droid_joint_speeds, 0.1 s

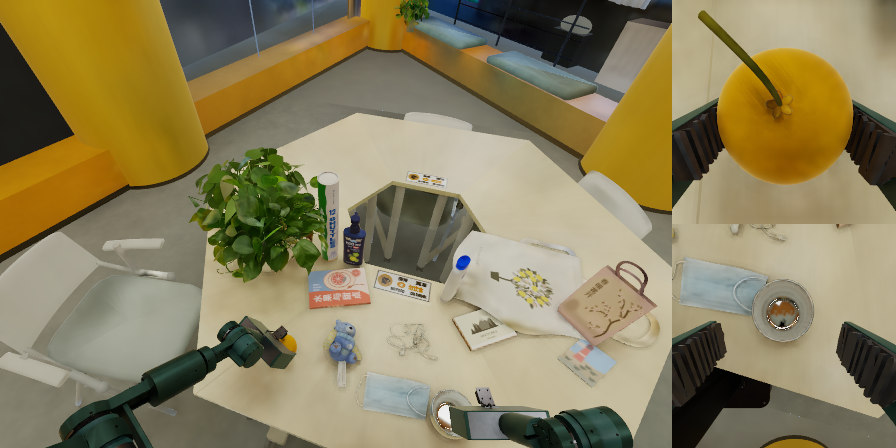R joints -126 99 91 -129 -10 74 9, 241 -301 202, 32 -1 -95, 0 -100 1, 80. L joints 60 102 -65 -28 -7 38 3, 451 162 47, 27 -26 -93, -67 -74 1, 69. Torso joints 177. Base. Camera 61 0 1003, 69 0 -73, 0 -100 0

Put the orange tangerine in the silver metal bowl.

[0.00, 0.00, 0.00, 0.00, 0.00, 0.00, 0.00, 0.00, 0.19, -0.10, 0.00, -0.79, 0.06, 0.55, -0.02, 0.23, 0.000, 0.000, 0.000, 0.00]
